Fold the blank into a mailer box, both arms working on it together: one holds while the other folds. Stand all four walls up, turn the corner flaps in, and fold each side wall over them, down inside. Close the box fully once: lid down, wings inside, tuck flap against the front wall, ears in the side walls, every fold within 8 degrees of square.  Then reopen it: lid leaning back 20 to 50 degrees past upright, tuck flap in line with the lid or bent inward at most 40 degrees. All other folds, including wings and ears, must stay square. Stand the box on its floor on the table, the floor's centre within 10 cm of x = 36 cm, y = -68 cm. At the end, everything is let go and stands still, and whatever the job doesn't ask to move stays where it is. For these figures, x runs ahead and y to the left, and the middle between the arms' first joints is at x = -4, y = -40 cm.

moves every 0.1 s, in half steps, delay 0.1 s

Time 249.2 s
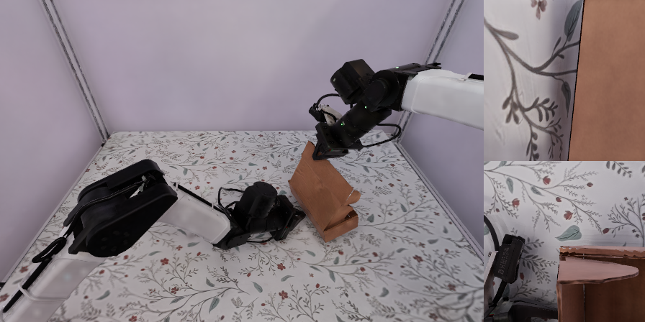C540 R542602372463588530590528533001 L539641360582538543533407519000

R521516504498512488500 L510448510512500481500
R515514505498508492500 L510448510512500481500
R509510504499504494500 L510448510510500482500
R505508503 L510448510510500482500
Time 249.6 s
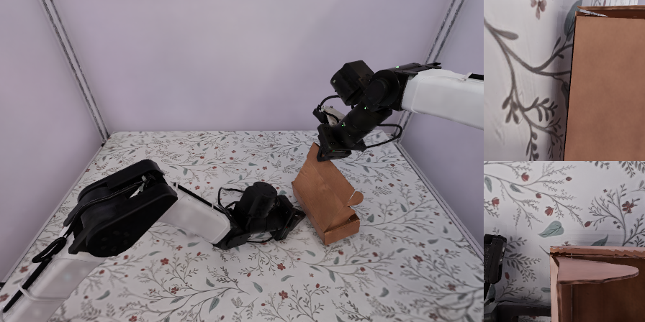C540 R545603372469590531593523527001 L539641360582538543533407519000

R500508502 L510448510510500482500
R498504502 L510448510510500482500
L510448510510500482500
L510450510510500482500
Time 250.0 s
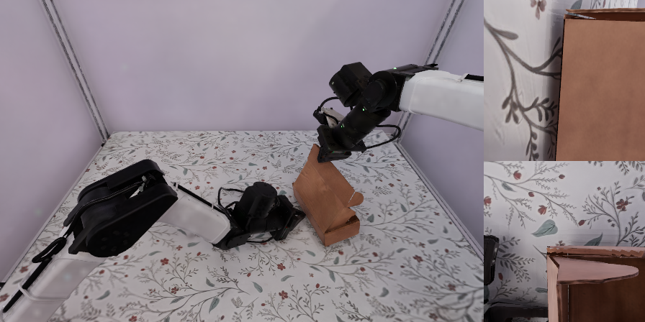C540 R546604372470590530594523526001 L539641360582537543532407518000

L510450510510500482500
L510456510509500484500
L507464507508500488500
L505476503505502493500
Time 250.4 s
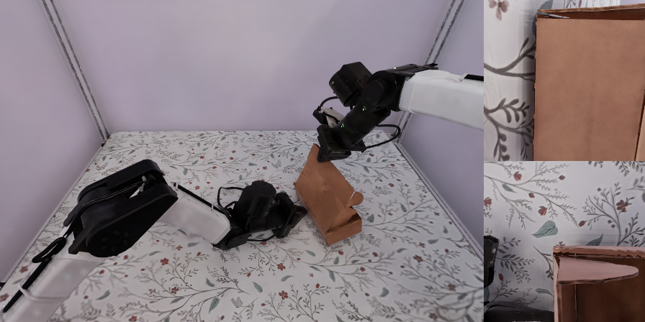C540 R546604372470590530594523526001 L540637361584532544528405516000

L504484501
L502490502
L502492500
L502494502
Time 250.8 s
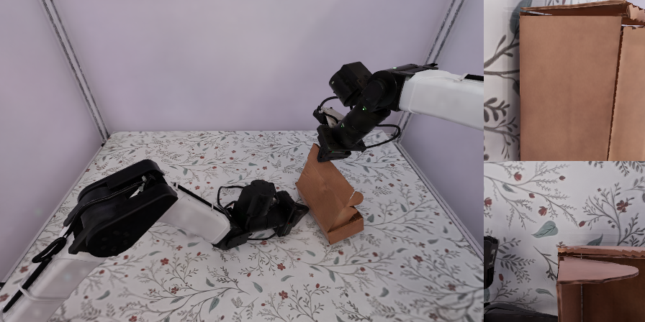C540 R546604372470590530594523526001 L541636361585529544525404514000

L500494502
L500494502
L500494502
L500494502
L500494502
L500494502
L500494502
L500494502
L500494502
L500494502
L500496502
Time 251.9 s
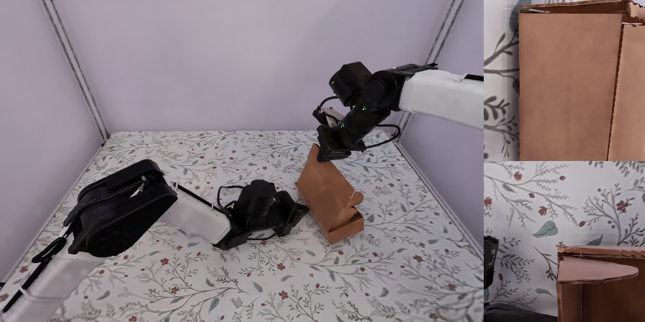C540 R546604372470590530594522527001 L541636361585529544526404514000

L500496502
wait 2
R502500502498498513500
R505502505497496523500
R509506504494494532500
